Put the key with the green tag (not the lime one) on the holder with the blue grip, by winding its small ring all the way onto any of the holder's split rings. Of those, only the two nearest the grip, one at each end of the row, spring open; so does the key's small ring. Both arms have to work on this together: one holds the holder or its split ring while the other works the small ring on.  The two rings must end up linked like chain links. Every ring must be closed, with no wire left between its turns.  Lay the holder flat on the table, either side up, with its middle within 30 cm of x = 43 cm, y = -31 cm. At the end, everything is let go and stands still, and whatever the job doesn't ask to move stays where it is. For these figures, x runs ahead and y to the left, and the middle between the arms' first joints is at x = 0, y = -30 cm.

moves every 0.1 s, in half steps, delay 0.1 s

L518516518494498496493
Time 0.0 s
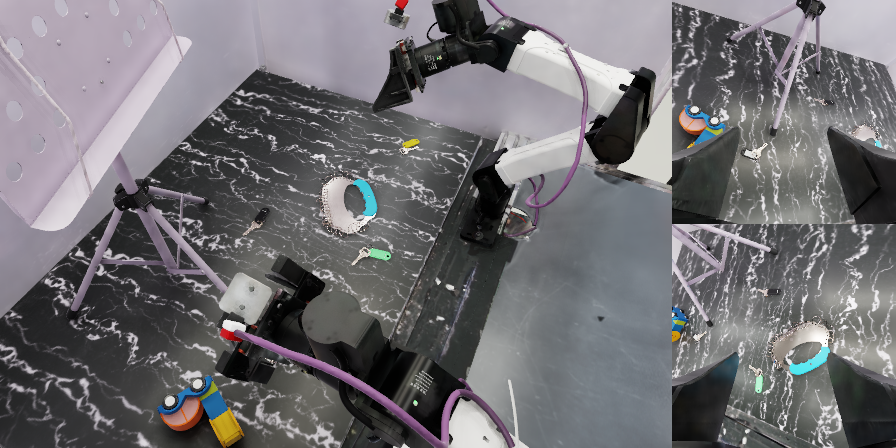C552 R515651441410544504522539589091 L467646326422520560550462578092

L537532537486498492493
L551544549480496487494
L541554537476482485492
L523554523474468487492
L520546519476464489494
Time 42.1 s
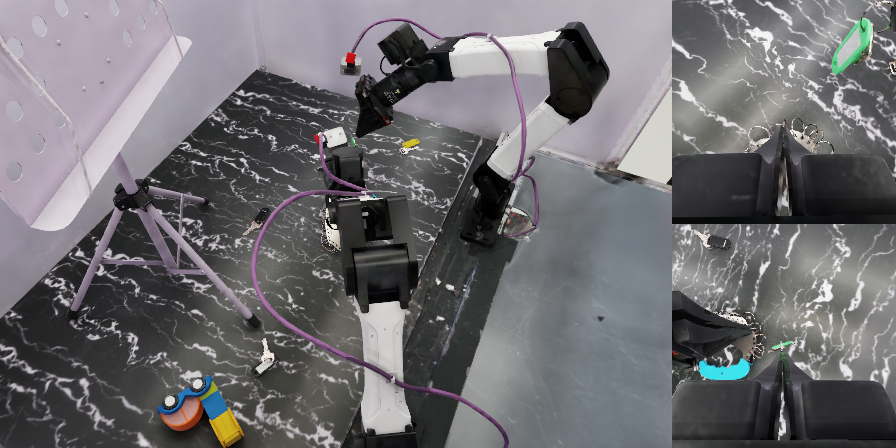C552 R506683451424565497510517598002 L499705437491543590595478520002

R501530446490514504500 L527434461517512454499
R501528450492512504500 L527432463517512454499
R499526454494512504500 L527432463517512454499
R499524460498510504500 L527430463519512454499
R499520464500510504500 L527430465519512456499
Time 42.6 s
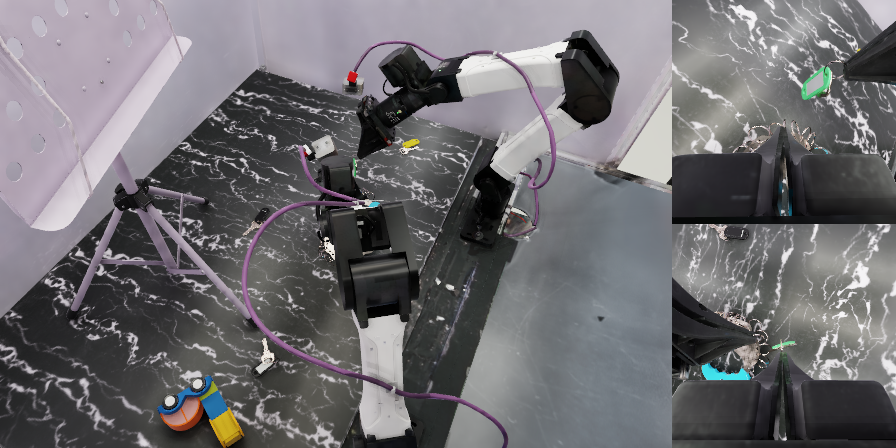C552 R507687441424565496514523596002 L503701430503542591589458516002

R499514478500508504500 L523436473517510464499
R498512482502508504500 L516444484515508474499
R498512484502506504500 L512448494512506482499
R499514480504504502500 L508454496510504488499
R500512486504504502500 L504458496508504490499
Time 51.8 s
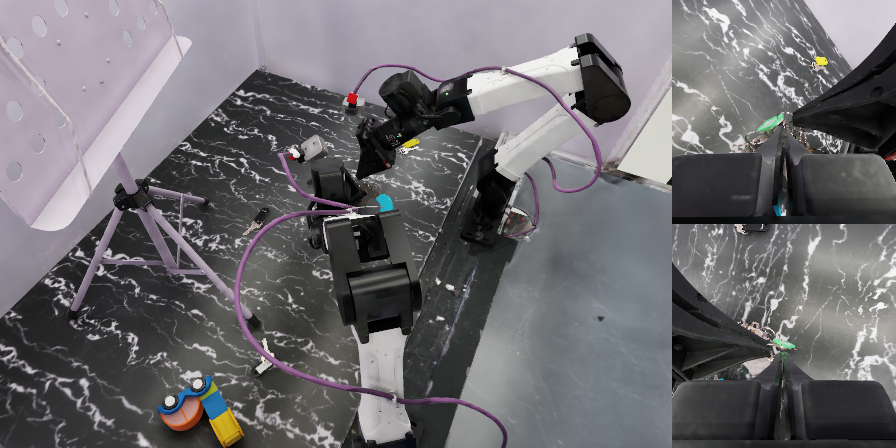C552 R506690427423564500519523595001 L506692426515532594579440508002

R494502500
R492502496
R492502494
R494500494
R494500494 L504502498
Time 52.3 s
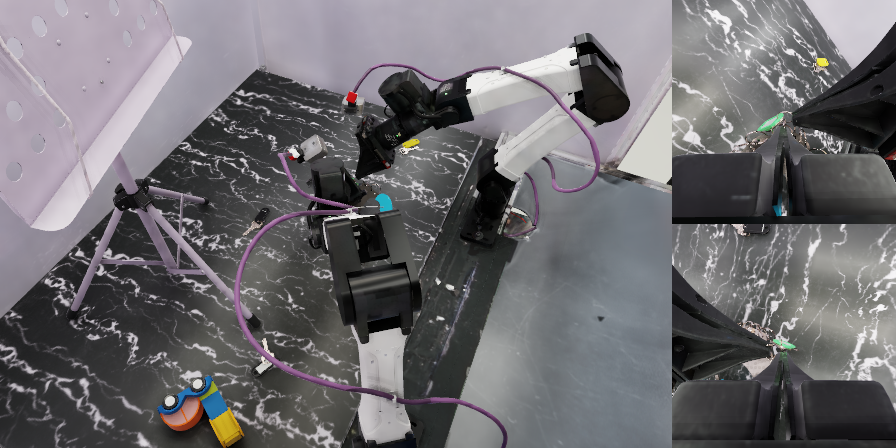C552 R505690428423564499519524595001 L505692426514532594580440508002

R494500494 L504502498
R496500494 L504502498
R496500494 L504502498
R496500494 L504502498
R496500494
R496498496
R496496496
R496496498 L504498502
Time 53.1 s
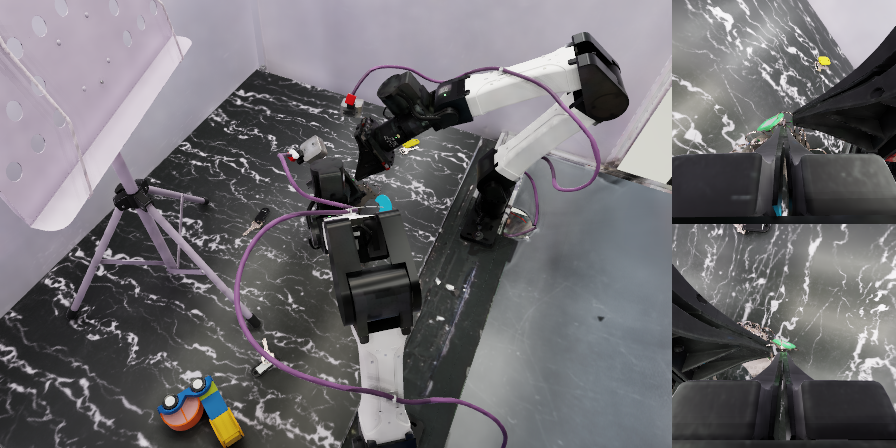C552 R505690427423564500519523596001 L505692426514533593579440509002

R498496498 L504498502
R498496498 L504498502
R498496498 L504498502
R498496498 L504498502
R498496498 L504498502
R498496498 L504498502
R498498502 L504498502
R498498506 L504498502
R498500510 L504498502
R500500514 L504498502
R500500514 L504498502
R500500512 L504498502
R500502512 L504498500
R498502512 L504498500
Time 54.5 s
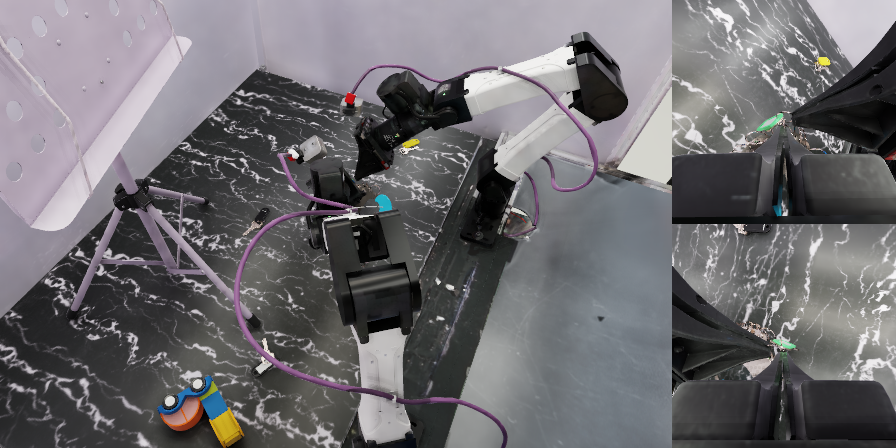C552 R505690427423564499519524595001 L505692426514532594579440509002

R498502508 L504498500
R498500504 L504498500
R498498498 L506498500
R500498496 L506498500
R500498496 L506498500
R500498496 L504498500
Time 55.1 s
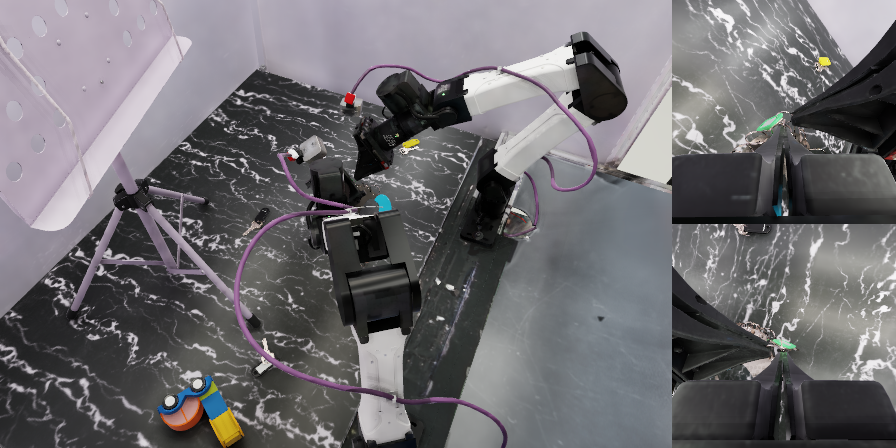C552 R505690427423564499519525595001 L505692426514532594580440509002

R500498496 L504498500
L506498500
L506498500
L506498500
L506498500
L506498500
L506498500
L506498500
L506498500
L506498500
L506498500
R500498500 L506498500
R500500506 L506498500
R500502508 L506498500
R500502512 L506498500
R498502512 L506498500
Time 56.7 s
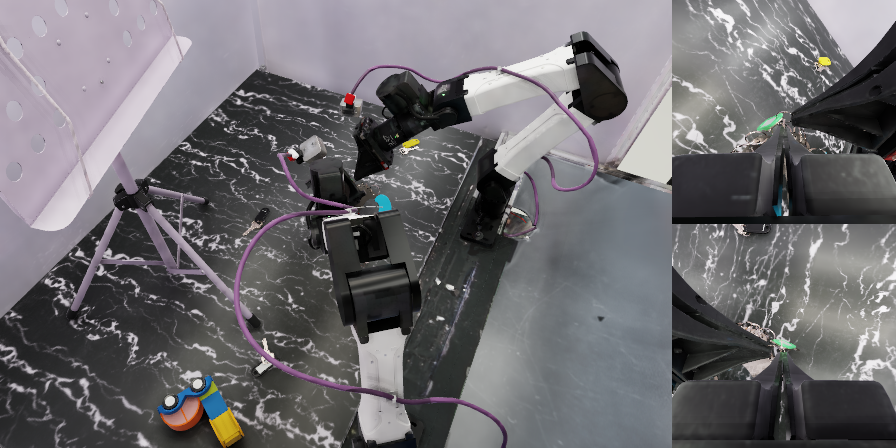C552 R505690427423564499519524595001 L505692426514532594580440509002

R496502510 L504498500
R496504510 L504500500
R496504510 L504500500
R496502506 L506500500
R496502502 L506500500
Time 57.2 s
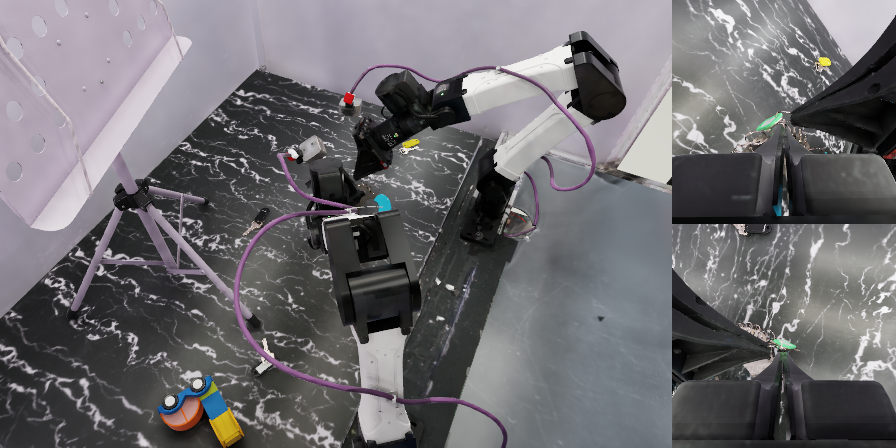C552 R504690427423564498519525595001 L505692426514532594580440509002

R496500498 L506500500
R496498496 L506500500
R496500496 L506498500
R496500496 L504498500
R496498496 L506498502
R496498496 L504498502
R496498498 L506498502
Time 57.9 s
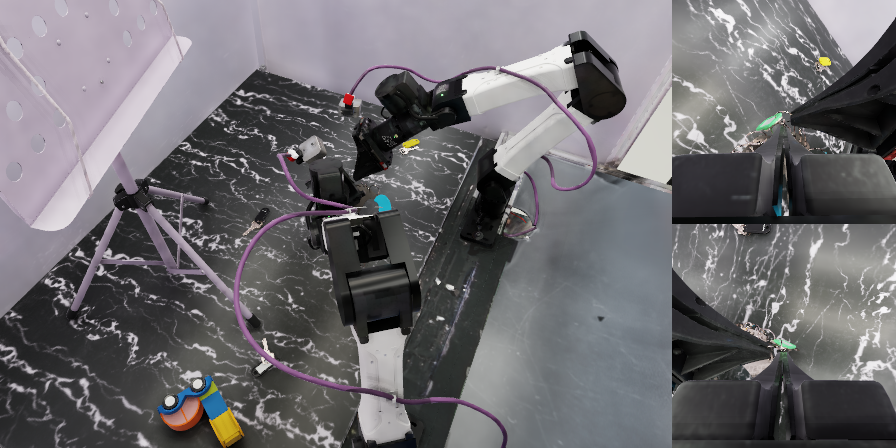C552 R504690427423564499519524595001 L505692426514532594580440509002

R496498498 L506498502
R496498498 L506498502
R496498498 L506498502
R496498496 L504498502
R496498496 L504498502
R496498498 L506498502
R496498498 L506498502
R498498498 L504498502
R498498498 L504498502
R498496498 L506498502500502502500
R500496498 L506498502
R502494498 L506498502502502504500
R502494498 L506498502502502506500
R504492498 L506498502502502506500
R504492498 L506498502502504510500
R506490498500500498500 L506496502502504514500
R508490500500498496500 L508496502502506516500
R510488498 L508496502502506518500
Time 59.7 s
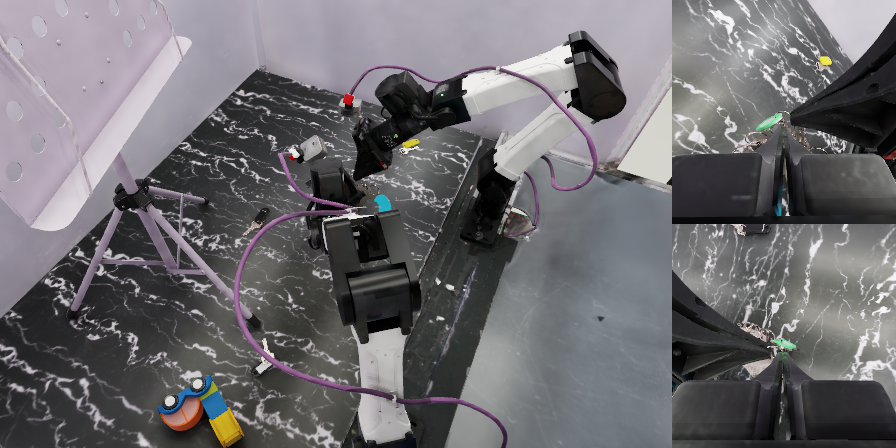C552 R504690427424565499519523595001 L505692426514532594581442508002

R510488498500498494500 L506496500501504520500
R508488498500496496500 L504496500499504520500
R508486498500496496500 L502496500499502520500
R506486498500494496500 L500498500499502520500
R508486498500494496500 L498498500499500520500
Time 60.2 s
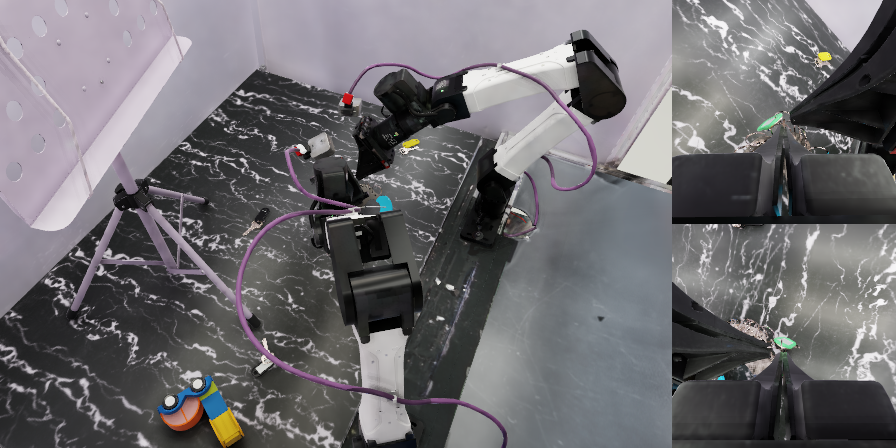C552 R506690428427568500521523595001 L506692426516532594585448503002

R506488498500494496500 L496498500497500522500
R508490496498494496500 L494500498497500522500
R508490496498492496500 L492502498495498522500
R508490496498492496500 L492502498495498522500
R508492496498492496500 L490504498495496522500
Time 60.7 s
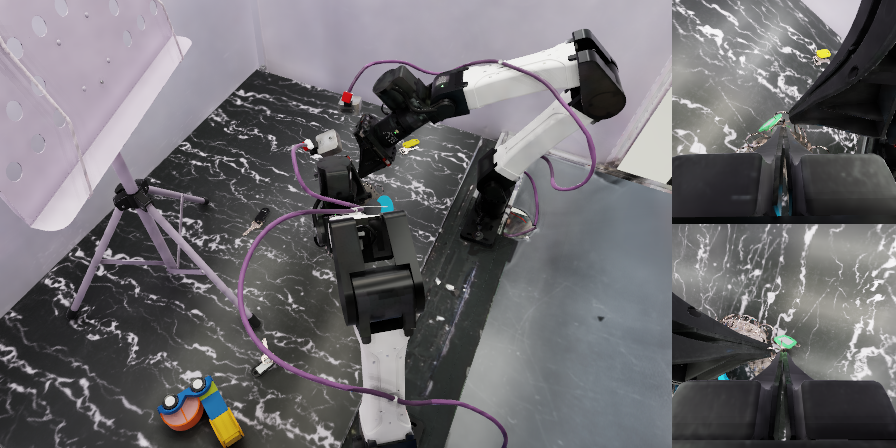C552 R507689428429570500522522595001 L508691426517531594589455498002

R508492496498492498500 L488504498496494518500
R510492498498492498500 L486506496494492514500
R510490498498492500500 L484504496494492512500
R512490498498492500500 L482504496494492510500
R514490500498492500500 L482504496494490508500
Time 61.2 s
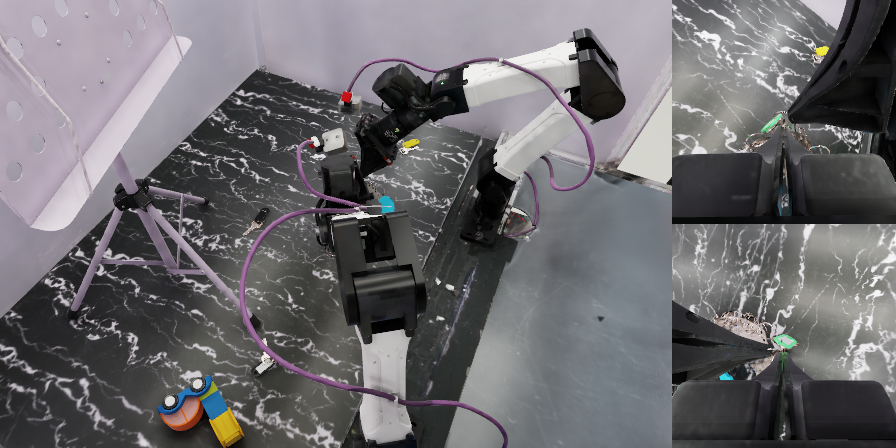C552 R508689428430572500522522595001 L508691427518531594592460496002

R516490500500492500500 L482506496492490508500
R516492504500494500500 L482508496492492506500
R518494506500494498500 L484508496494492504500
R518498510500494496500 L484510496494494504500
R518500512502494496500 L486512496496496502500
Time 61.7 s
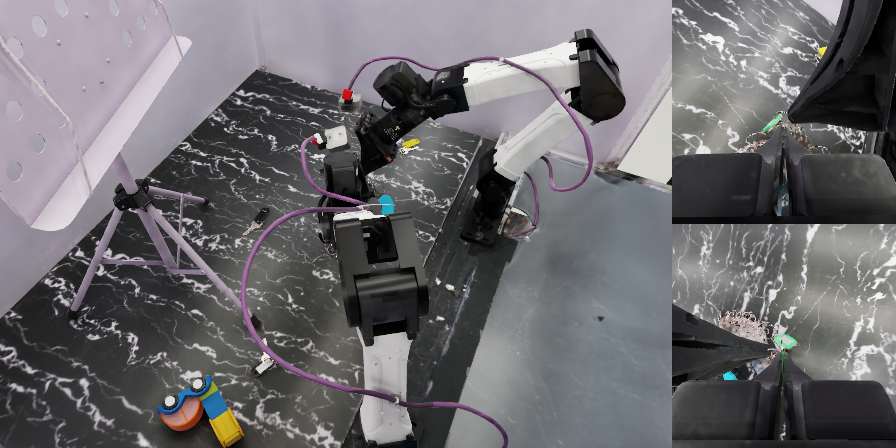C552 R508688428429571497520524595001 L508690427515532593593463497002

R518502514504496494500 L488514496496496502500
R518506516504496492500 L490516496496498502500
R518508518504498492500 L490516494496498502500
R515510522504498490500 L490516494496498504500
R515512524506498490500 L492516494496498504500
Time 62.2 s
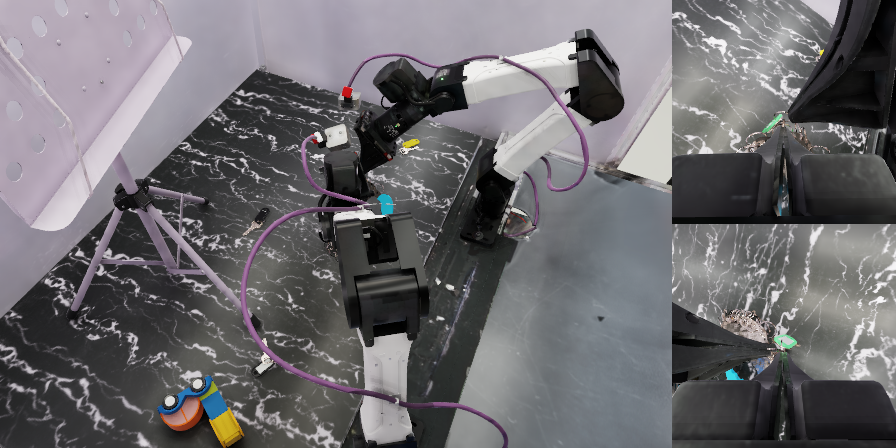C552 R507687428429570495518525595001 L508689427515532594593464498002

R515512526506500490500 L494516494
R517514528508500490500 L496516494
R529536535509504480500 L496502502
R547560535511508470500 L498480512510500502500
R553570537511510466500 L498464516514500502500
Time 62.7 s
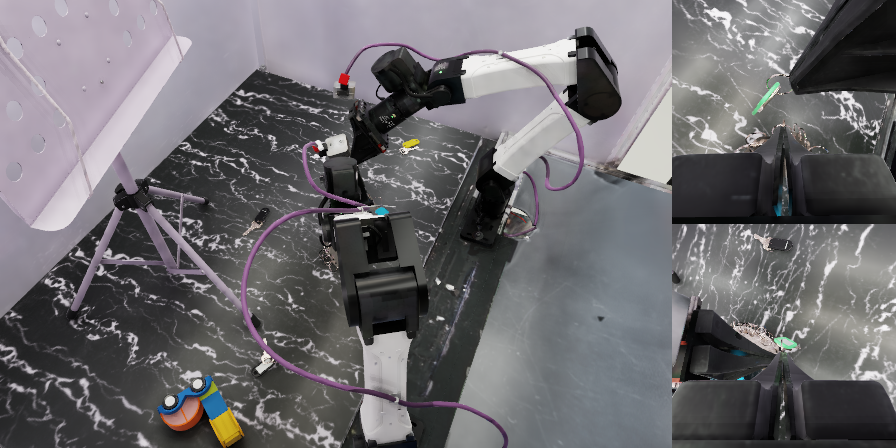C552 R502680427422562488509529595002 L507696424513540591594465501002

R555568537513510466500 L498462516514502500500
R555568537513512466500 L498462516514500500500
R555568537513512466500 L500464516514502500500
R555568537513512466500 L502468514512502500500
R555568533511512466500 L500474510508500500500
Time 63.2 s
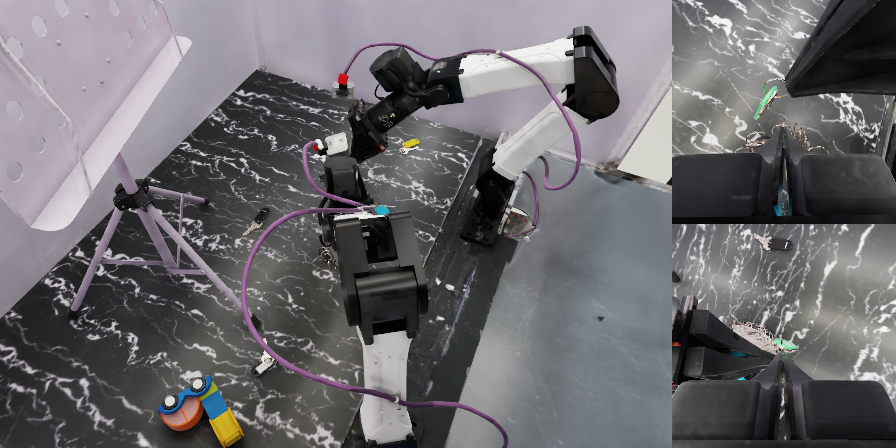C552 R502681428423562488509529595002 L507695424513538592594466501002

R553564525509510468500 L500480506
R550556513505508472500 L502484504
R544548505503506476500 L500484504
R534534501499506480499 L500486504
R522518499498504488500 L498490502
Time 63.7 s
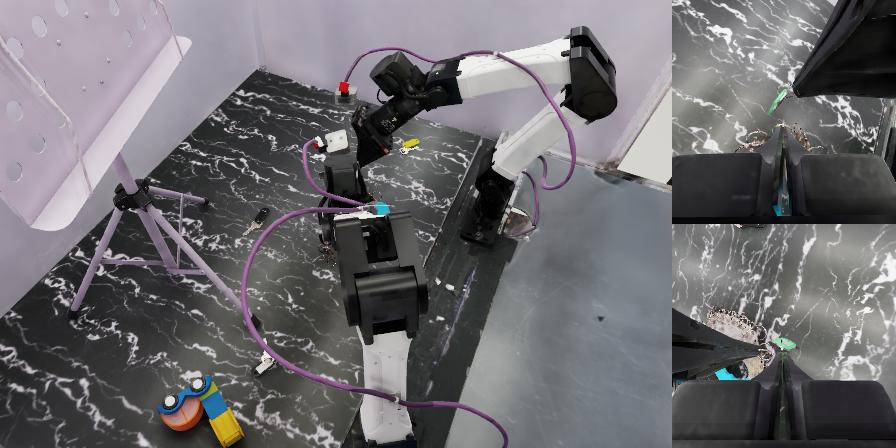C552 R506687432429570495515523596002 L507693426513535593594467500002

R510506496498502494499 L500494500
R502502496 L500496498
R498498496 L502496498
R496496498 L500496498
R496496498
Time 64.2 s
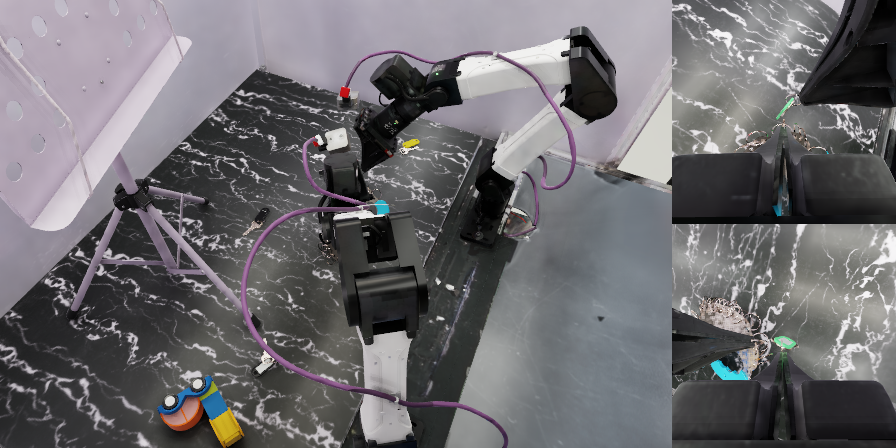C552 R509689432433574496518522596002 L507692426513535593594467499002

R496496498
R496496498
R496496498 L500504498
R496496500 L500506498
R498496500 L500506498
R498496500 L502506498
R496496498 L500504498
R496496498 L500504498
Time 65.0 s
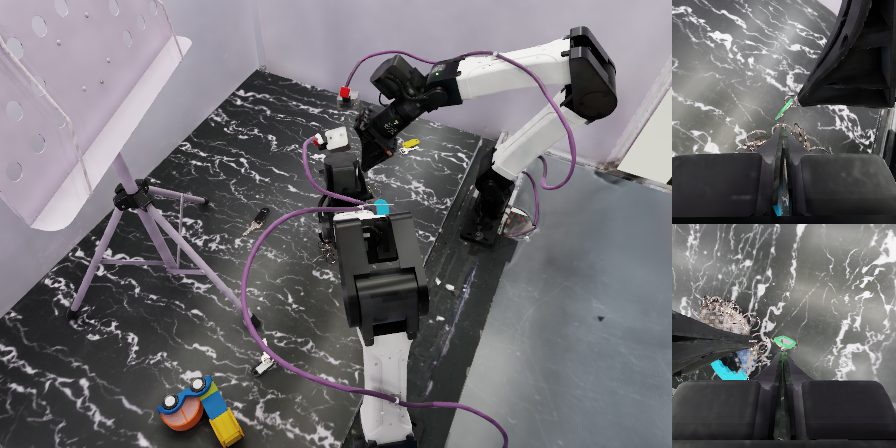C552 R509689432433574496518522596002 L507691426513534593594467499002

R498496498
R498496500
R498496500
R496498498500500504499 L500502500500500494500
R494498498500500506499 L500502498500498490500
R494500496500502508500 L498502500500496486500
R494502498500502510500 L500504500500496484500
R496502498500502510500 L498504500500496482500
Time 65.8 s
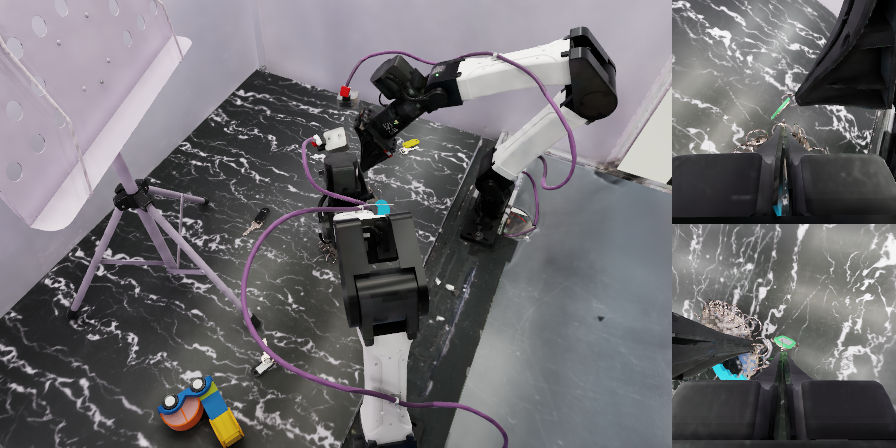C552 R508689432431572496518523596002 L507691426513535593593463501002

R494500498502502510500 L496504500501496480500
R492500496502502510500 L496506498501498480500
R490500496502502510500 L498506500501498480500
R490500494502502510500 L500508500501498480500
R488502494504502510500 L502508500501498480500
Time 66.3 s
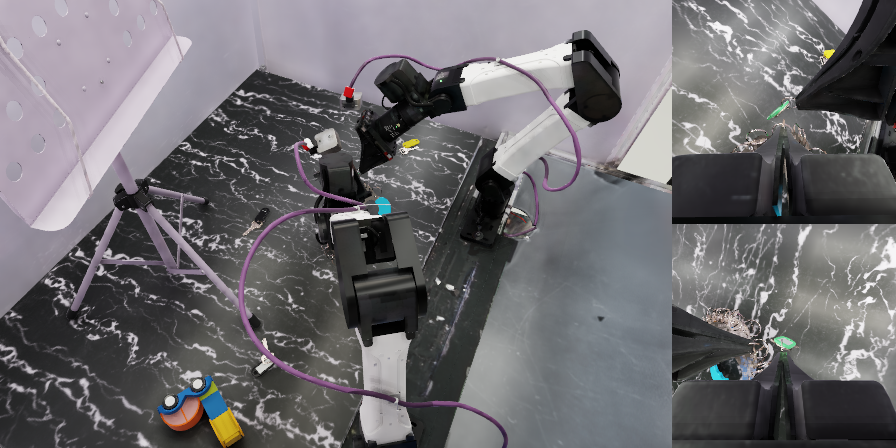C552 R508690432428569496518524595002 L506691426513534593589455504002

R488502494504502510500 L502510500501498478500
R488502496504502510500 L500512500501498478500
R488502500504504510500 L500514500501498478500
R490500500506506510500 L500516500501498480500
R492498498506504508500 L502518500500500484500
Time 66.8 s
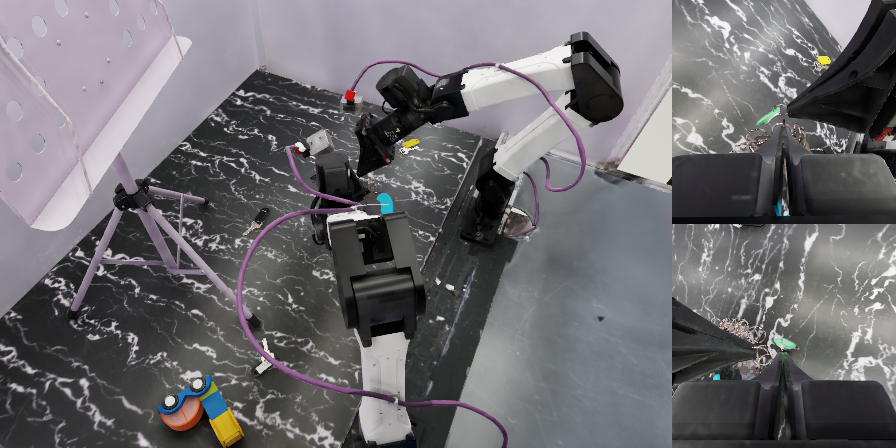C552 R506691430425566496517526595002 L506690426513533594584446507002

R492496496506504506500 L502522500498502490500
R494494496504504504500 L502524500498502492500
R496496496504504502500 L502526500
L502526500
R498500502504504500500 L502526500
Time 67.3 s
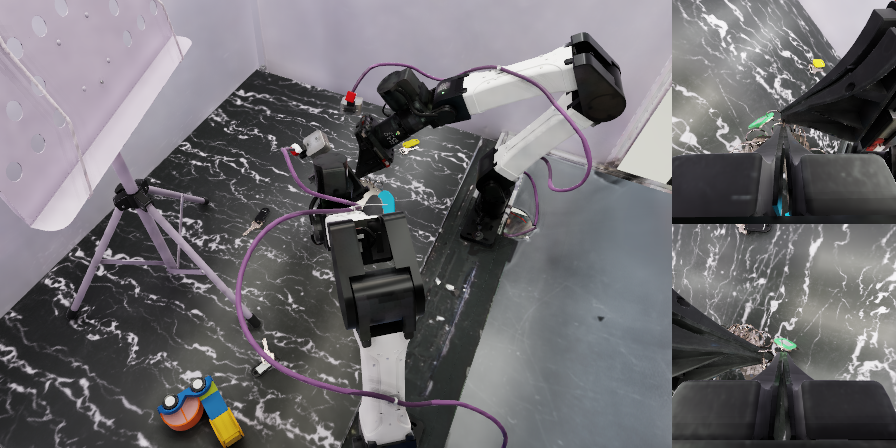C552 R505690429423564496517526595002 L506689426514531594580441508002

R500500502 L500526498
L502522496
L502514494
L502512494
L502510496
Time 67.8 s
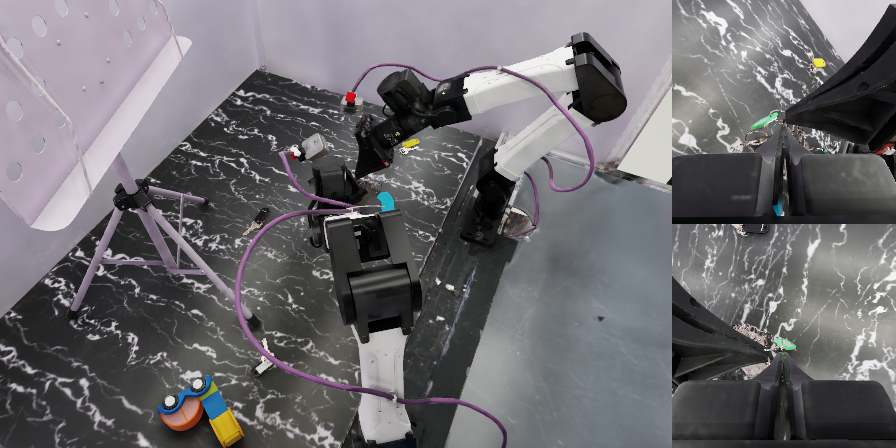C552 R505690429423564498518524595002 L506691426515531594579440507002

L502508496
L500506498
hold
hold
hold
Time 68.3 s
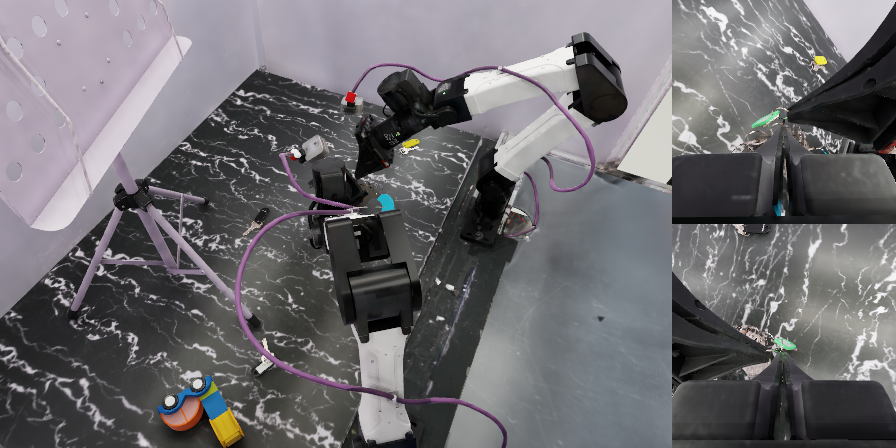C552 R505690428423564498518524595002 L506692426515532594579440507002

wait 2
R498498496
R498498492
R498496486
R498494484
R498494488
R498496488
R500496488
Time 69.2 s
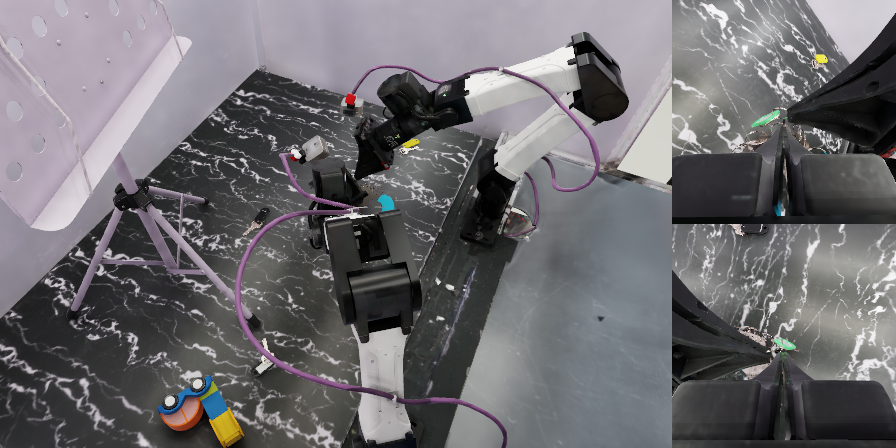C552 R505690428423564501519522596002 L506692426516532593579439508002

R500496488
R500496488
R500496490
R500496490
R500496490
R500496490
R500496490
R500498490
R498498490
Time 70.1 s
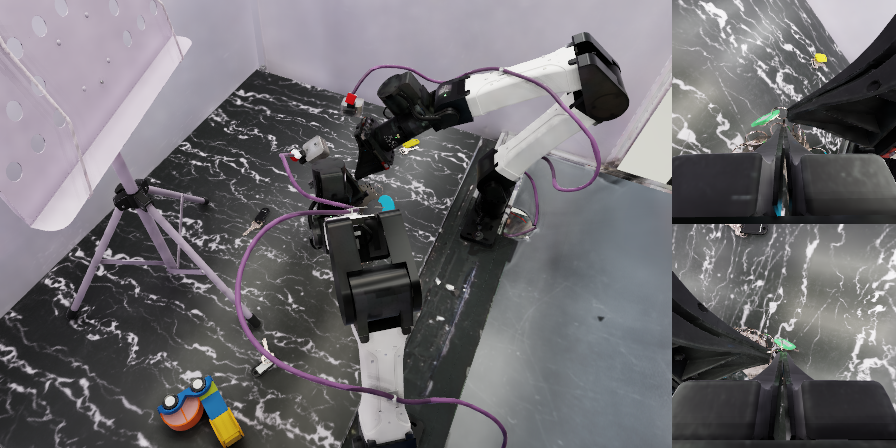C552 R505690428423564501520522595002 L507693426516532593579439507002

R498496492 L500496502
R498496492 L500496502
R498496492 L498496502
R498496492 L498496502
R498496492 L498496502
R498496494 L498496502
R498496494 L498496502
R498496494 L496496502
R498496494 L498496502
R498496494 L498496502
R498496494 L498496502
R498496494 L498496502502500504500
R500496494 L498496502
R500498494 L498496502
R500498494 L498496502502500506500
R502498494 L496496502502500508500
R502498494 L496496502502500510500
R504496494 L496494502502502512500
R504496496498496498500 L496494502504502516500
R506494496 L496494502504502518500
R504492496498496496500 L494492502503502520500
R504492496498496496500 L492492502503500520500
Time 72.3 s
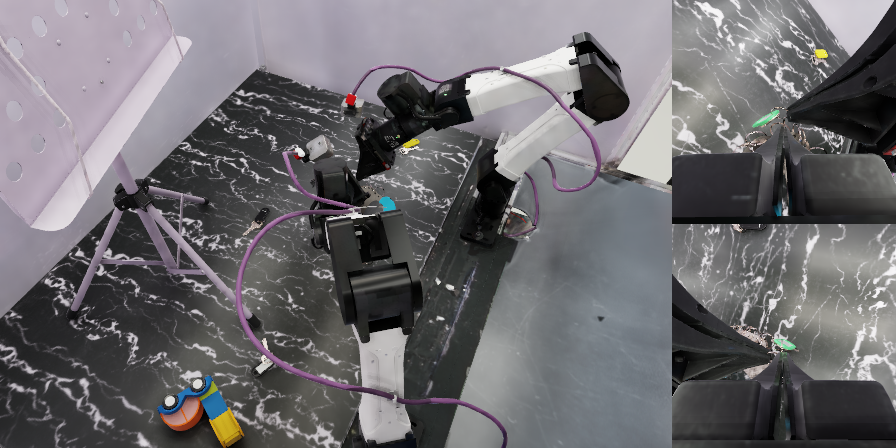C552 R506690428424565501520522595002 L508693425517533593581442505002

R504490496498494496500 L492492502503500520500
R504492498498494496500 L490494504503500520500
R506496498498494496500 L490498504501498522500
R506496498498494496499 L488498504501498522500
R506498496498492494500 L486498504501498522500
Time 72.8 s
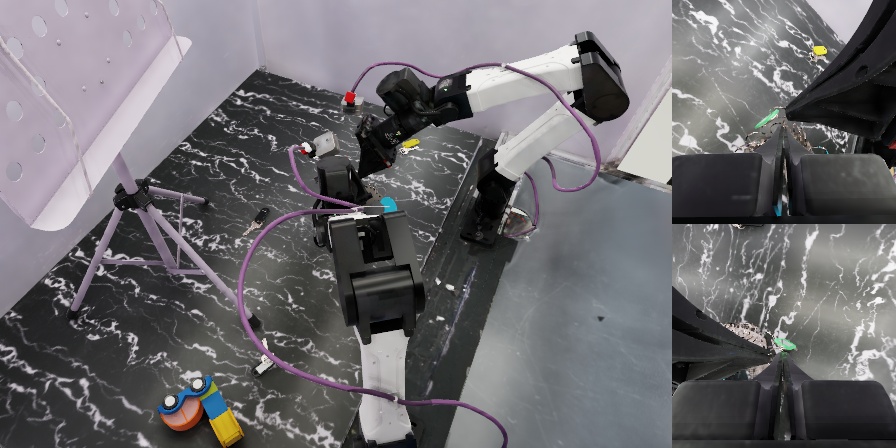C552 R507689428426568501521522595002 L509692425519533593586449500002

R504496496498492494499 L484498504501496522500
R504496496498492494500 L484498504501496522500
R504500500500494494500 L488494504501498520500
R506502500498494494500 L486496504501496522500
R504502500498494496500 L486496504502496518500
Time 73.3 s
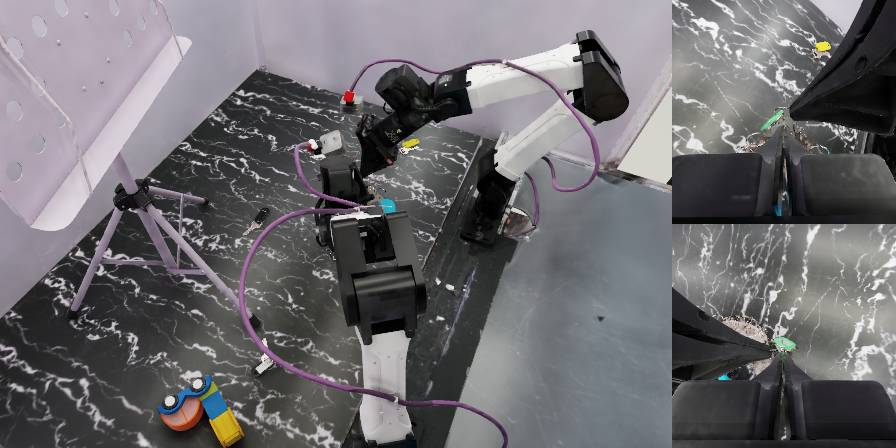C552 R508688427428570500521522595002 L509692425519533592590456498002

R502502500498494498500 L482496504500494514500
R500504500498494498500 L482498504500492510500
R500504498498494498500 L482498504500492510500
L484496504500492508500
L482496502500492508500
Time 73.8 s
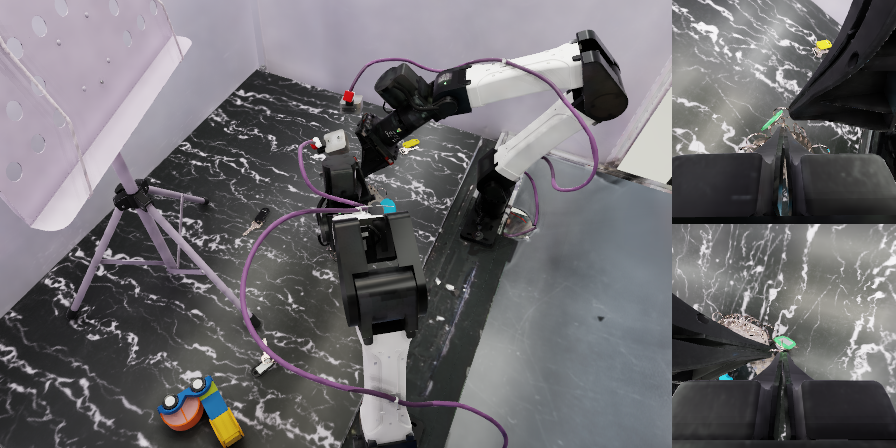C552 R508688427429571499520522596002 L509692425518533592591460496002

L484496502500492508500
L484496502500492508500
L484496502500492506500
L484496502500492506500
L484496502500492506500
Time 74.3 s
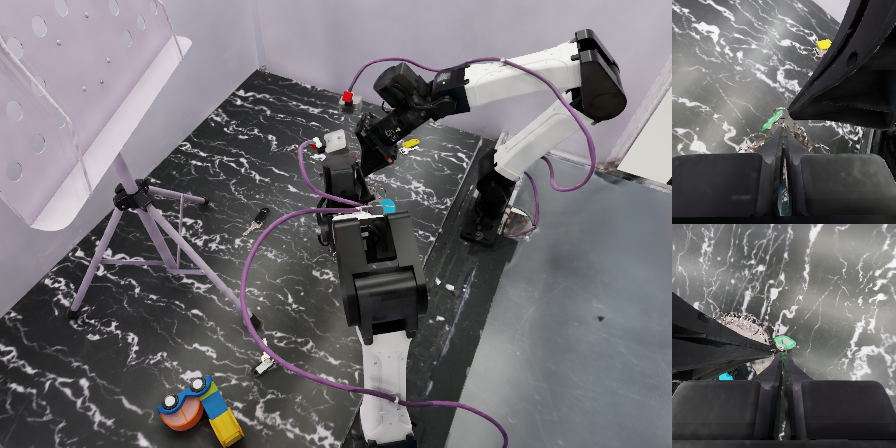C552 R508688427429571497518522596002 L509692425518534592592460497002

L486496502500494506500
L484496502500492506500
R504502502 L484496502500492506500
R508502502 L486496504500494506500
R510500504 L486496504500494506500
R512500506 L486496504500494506500
R514500506 L486496504500494506500
R516500508 L484494504500492506500
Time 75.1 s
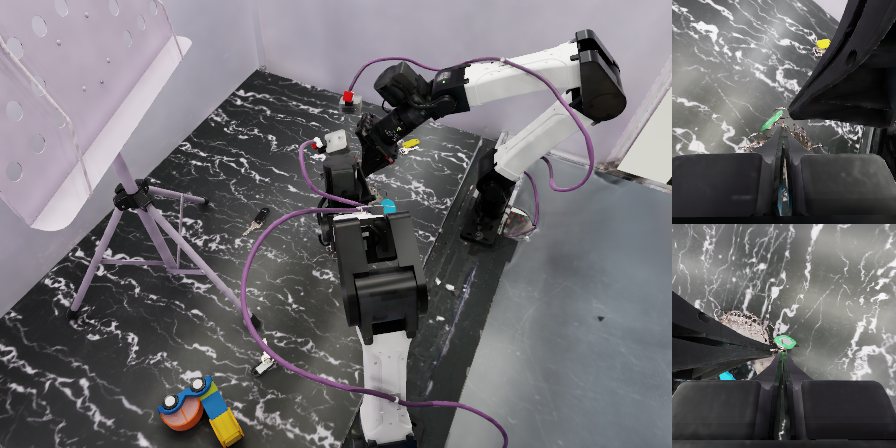C552 R508689427429571495517523596001 L510692425518534592592460496002

R514502510 L484496504500492508500
R514502512 L484496502500494508500
R514506512 L484498500500494506500
R512506514504504496500 L484500500500494506500
R512508516504504494500 L484500500500494506500
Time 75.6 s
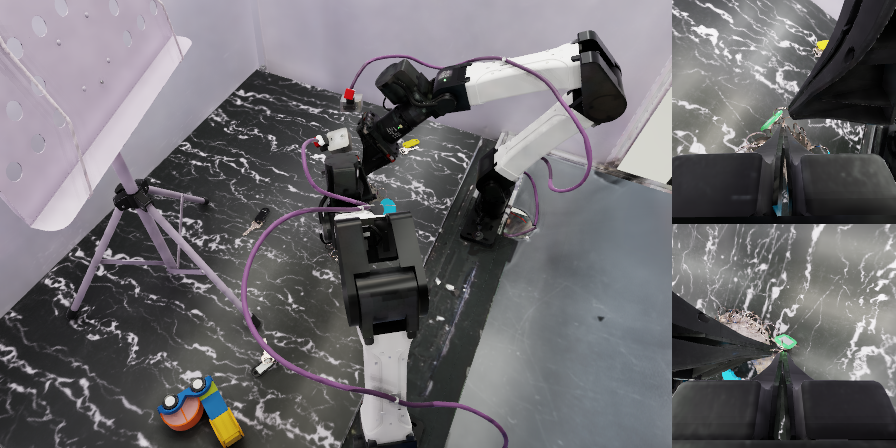C552 R509688428429570494516524596001 L510692426518534592592462496002

R514510518504504494500 L486500500500494506500
R511512522504506492500 L486502500500496504500
R511516524504506490500 L488506498
R511520526506506488500 L490508498498496504500
R511522530506508488500 L492508498
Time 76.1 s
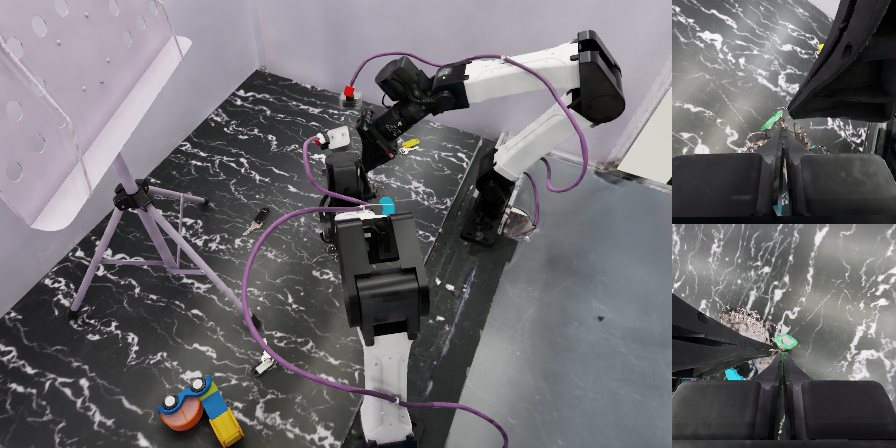C552 R508687428428569491514526596002 L509691426516533593593464497002

R511522532508508488500 L494508498
R513522536508510488500 L496508496
R515522534510510488500 L498506496
R517522534512512488500 L498506496
R517522534514514488500 L500506496
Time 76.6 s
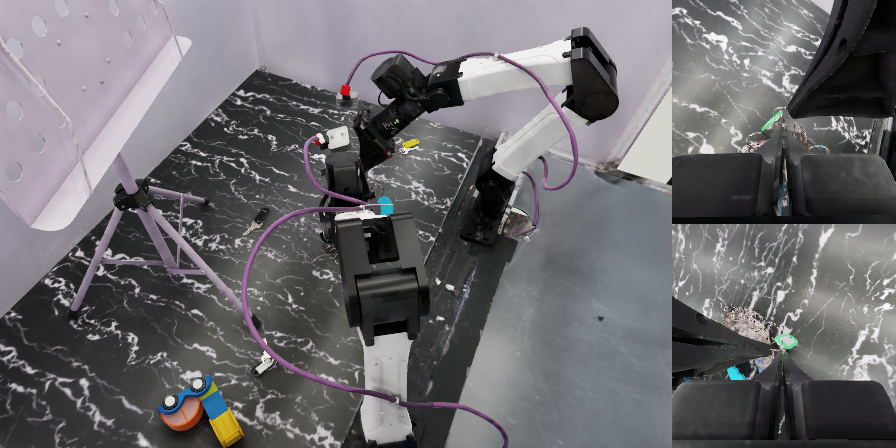C552 R507687428429569488511529595001 L508691426514533593594466498002

R517522534514514488500 L500506496
R517522534514514488500 L500506496
R517522534514514488500 L500506496
R517522534512514488500 L500506496
R517522532512514488500 L500506496
R515520530512514488500 L500506496
R513518528512512490500 L500506496
R513518528512512490500 L500506496
R513518526512512490500 L500506496
R511516526510512490500 L500506496
R511516526510512490500 L500506498
R511516524510512492500 L500506498
